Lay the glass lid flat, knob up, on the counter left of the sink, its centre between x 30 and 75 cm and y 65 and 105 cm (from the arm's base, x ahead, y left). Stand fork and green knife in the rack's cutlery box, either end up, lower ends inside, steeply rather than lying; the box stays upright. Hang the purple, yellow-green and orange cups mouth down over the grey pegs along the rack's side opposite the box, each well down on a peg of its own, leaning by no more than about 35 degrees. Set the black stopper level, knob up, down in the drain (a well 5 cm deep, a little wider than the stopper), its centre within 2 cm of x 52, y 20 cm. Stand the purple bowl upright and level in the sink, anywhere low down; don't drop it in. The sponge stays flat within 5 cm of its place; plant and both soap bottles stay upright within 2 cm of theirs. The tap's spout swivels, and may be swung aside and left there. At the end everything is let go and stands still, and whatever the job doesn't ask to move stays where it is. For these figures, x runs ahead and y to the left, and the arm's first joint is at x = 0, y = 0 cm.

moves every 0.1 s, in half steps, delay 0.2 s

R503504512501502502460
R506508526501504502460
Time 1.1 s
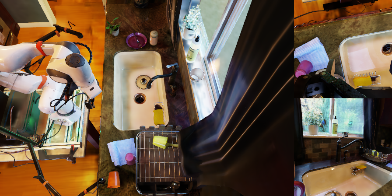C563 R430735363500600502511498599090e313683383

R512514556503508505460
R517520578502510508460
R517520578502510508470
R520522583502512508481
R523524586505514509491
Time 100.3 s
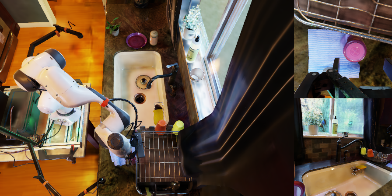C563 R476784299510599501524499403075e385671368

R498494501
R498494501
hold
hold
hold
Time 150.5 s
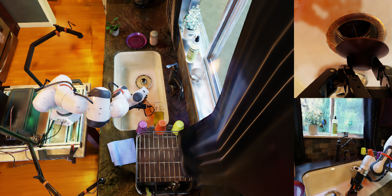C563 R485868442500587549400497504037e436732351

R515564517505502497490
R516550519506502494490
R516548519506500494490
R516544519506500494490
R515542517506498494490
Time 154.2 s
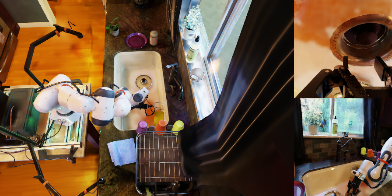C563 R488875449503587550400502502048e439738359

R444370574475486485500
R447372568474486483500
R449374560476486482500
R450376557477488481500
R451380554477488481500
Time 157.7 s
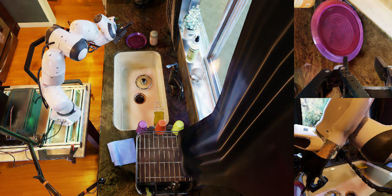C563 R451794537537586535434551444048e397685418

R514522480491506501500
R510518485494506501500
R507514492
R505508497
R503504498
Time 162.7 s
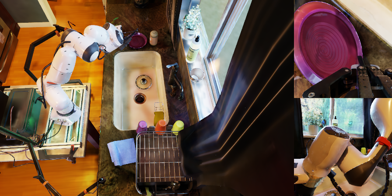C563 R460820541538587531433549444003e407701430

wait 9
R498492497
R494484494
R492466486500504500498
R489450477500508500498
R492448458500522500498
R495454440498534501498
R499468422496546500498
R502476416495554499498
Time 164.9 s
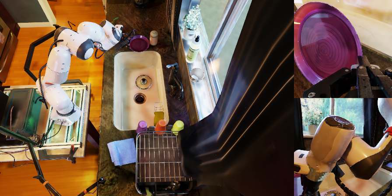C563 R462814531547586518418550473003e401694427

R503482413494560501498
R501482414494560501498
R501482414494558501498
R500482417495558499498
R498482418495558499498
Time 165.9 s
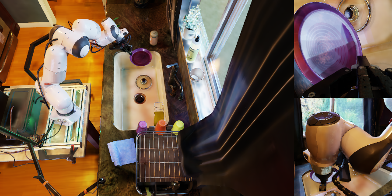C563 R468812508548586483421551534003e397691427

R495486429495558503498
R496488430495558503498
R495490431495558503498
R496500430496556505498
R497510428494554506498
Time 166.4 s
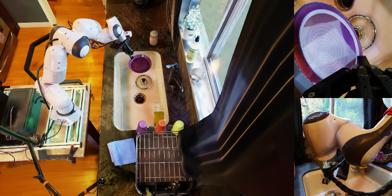C563 R471810496539586467438551559003e397691427

R499526419494550506498
R502540416495546507498
R497534435495532507498
R496540433495526507498
R494546430495524507498
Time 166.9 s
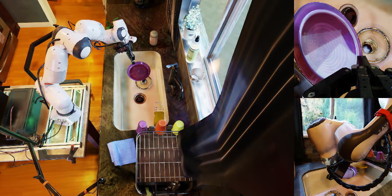C563 R474813484529586457459552575003e400693427

R493548428498524508498
R495556424498522508498
R497562423501520509498
R497566423502520508498
R491552441502516508498
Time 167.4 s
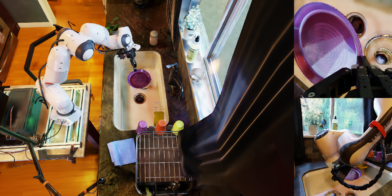C563 R478823471522584451470554579003e404696426

R491550441502514508498
R491552441501516506498
R493558432501516506498
R491548445501514506498
R494552441501514506498
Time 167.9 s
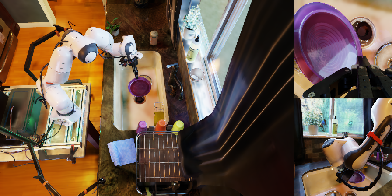C563 R481833459517585449477553581003e408699426

R496554438501516506498
R498560429501516506498
R495548443501514506498
R496552442501514506498
R497554439503516505498
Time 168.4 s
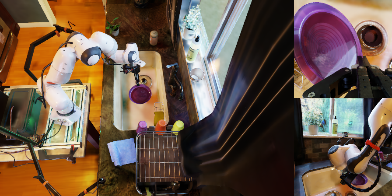C563 R484843448513585448484553583003e413703425

R498560434503516505498
R496548445501514506498
R495550443501514506498
R496554442501516506498
R502560436502516503498
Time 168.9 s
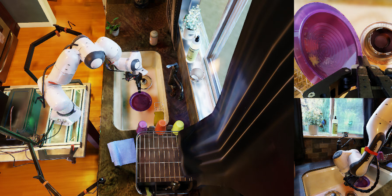C563 R486851439509585448489553584003e418707424

R500548452503514505498
R501552453503514505498
R502554460501512506498
R499544470500510504498
R497544479502508503498
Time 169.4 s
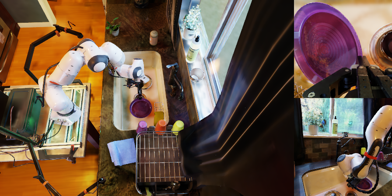C563 R488861429505585447495553585003e422712422

R495544487502506503498
R494542490502506503498
R494540490500504504498
R494536490500504504498
R495530491502504503498
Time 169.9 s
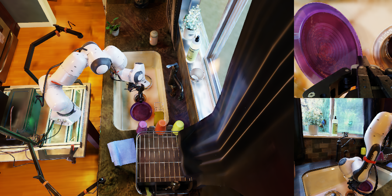C563 R489868425504585447497553585003e425718423

R493526492502504503498
R493522492502504503498
R493520492500504504498
R493518492500504504498
R493518492500504504498
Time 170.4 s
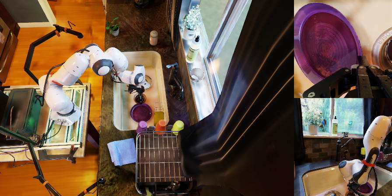C563 R489873424504585447497553585003e426722423

R493514492503504505498
R492510493503504505498
R492506493503504505498
R490506494503504505498
R488506495503502505498
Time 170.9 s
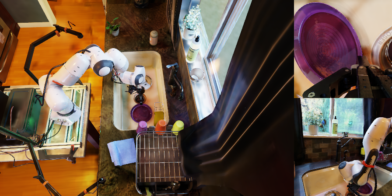C563 R490875424504585447497553585003e427724423

R489506497
R488506500
R489504502
R489504502
R491502501
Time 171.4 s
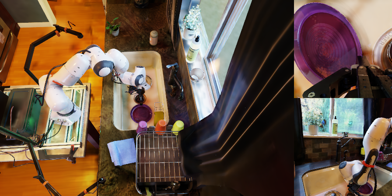C563 R490875423503585447498553585003e427724423

R494502501
R494502501
R494502501
R496500500
hold
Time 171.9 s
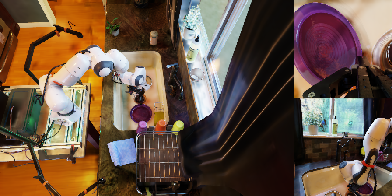C563 R489876423502585448497552585003e428724422

hold
hold
R500498500499502498524
R500498500499502498524
R500498500499502498521
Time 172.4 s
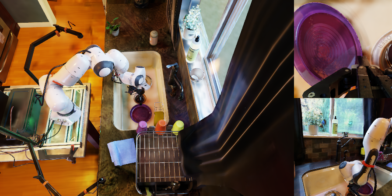C563 R489876423501586448497552585004e428724422

R506494499497500499511
R508488502
R507482505
R507466517
R506450526
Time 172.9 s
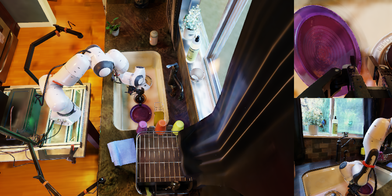C563 R488877423501586449497551586026e427723422

R504434539501494497500
R504422546502488496500
R500420551509476495500
R497422555512466493500
R496426558518460492500
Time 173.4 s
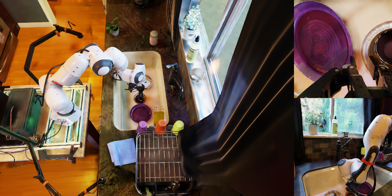C563 R490871430504588452496548588026e426719422

R495430556521456492500
R494434557522454494500
R494436557523452496500
R495440559521452497500
R496442560522452499500
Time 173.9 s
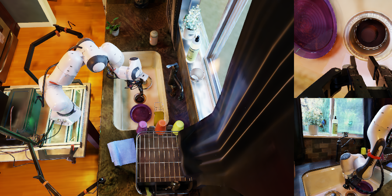C563 R491860445519594471474534591026e421709420

R498448561523452500500
R498452561523452500500
R499456563523452503500
R499460563523452503500
R500464560521454504500
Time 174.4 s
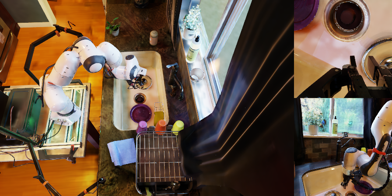C563 R490853458524597491452519585026e420703415

R501468553518460503500
R500474544514466504500
R498482529508476502500
R499488526506480503500
R501492525506482503500
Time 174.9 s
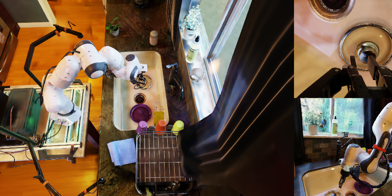C563 R490847470521597511431507572026e424702407

R501496525506484503500
R503498521506484503500
R505500520505486501500
R506500522505486501500
R507500524505486501500
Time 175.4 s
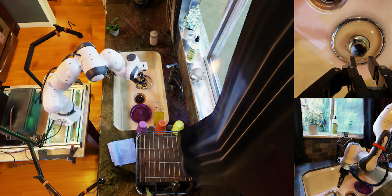C563 R490845473518597516425503566026e425702403

R509502520504488502500
R510504513503492501500
R511506507
R509508504
R508506507
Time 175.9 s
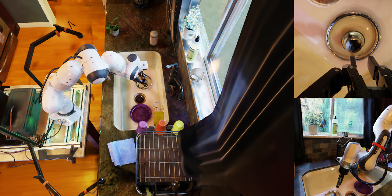C563 R489844476516597520421500562026e427703401

R508506507
R507506505
R505504501
R503504501
hold
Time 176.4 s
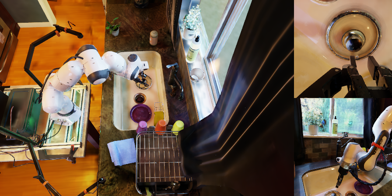C563 R490845477516596521421500561026e427704401

hold
hold
hold
hold
hold
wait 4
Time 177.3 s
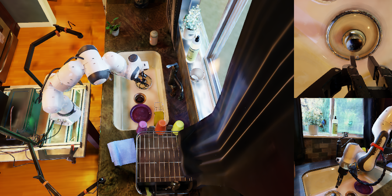C563 R491845477516597521420500561026e428705401

hold
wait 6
R501502497500500500538
R502506499500500500538
R504518502500500500535
R506530503500500500525
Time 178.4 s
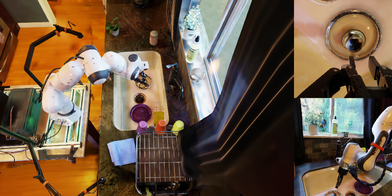C563 R490845477516597521420500561034e428705401

R509546508500500500515
R512560512500500500506
R515568517
R516572519
R518574522
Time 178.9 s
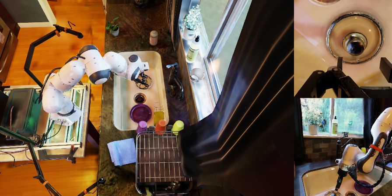C563 R491849477515597519420501560064e429708403

R519574521
R517556520506502499500
R517552520508502498500
R516546519508502498500
R516546516507502496500
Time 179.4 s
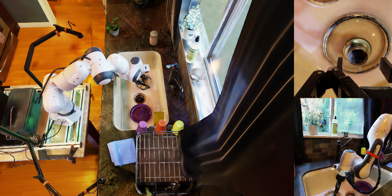C563 R492859478514597518420501560064e432716407

R514538515507502496500
R511536515507500496500
R509534516507502496500
R509534516507502496500
R508534514508502498500
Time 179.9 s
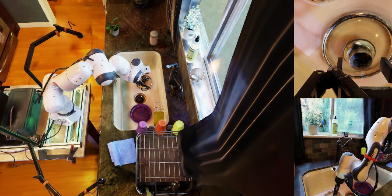C563 R493864479514597518420501560064e433721408

R508532514506502499500
R507532512506502499500
R507526512506502499500
R504522511506500499500
R503518510505500497500
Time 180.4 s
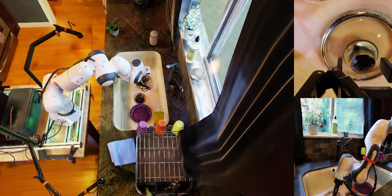C563 R494867480514597518420501560064e434723409

R502516508505500497500
R502514508505500497500
R501514506505500497500
R501514506505500497500
R502510503
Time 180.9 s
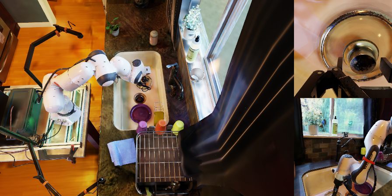C563 R495868481515597518420501560064e434725410

R501506502
hold
hold
R501496502
hold
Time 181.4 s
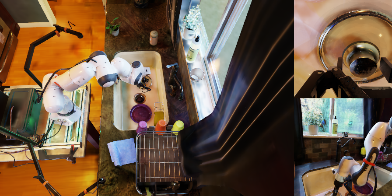C563 R495870481516597520420500560064e435727410

hold
hold
hold
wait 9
R498498497500500500460
R498498497500500500460
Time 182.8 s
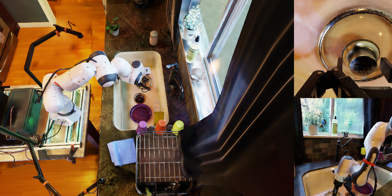C563 R495870482516597521420500560064e435727410

R498498497500500500460
R498498497499500503460
R494504497499500503460
R495504499499500503460
R495504499499500503460
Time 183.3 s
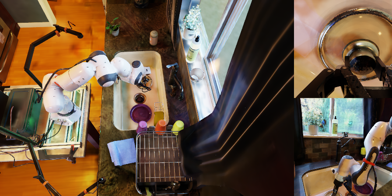C563 R495869482516596521420501560044e435726410

R495504499
R495504499
R495504499
R496504498
R496504498
R496504498
R497504499
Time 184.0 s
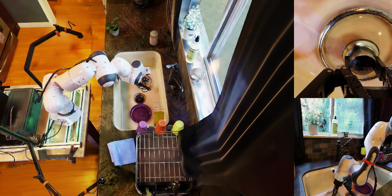C563 R495869482516597520421500561044e435726410

R499504498
hold
hold
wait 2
R500492500
R500482500
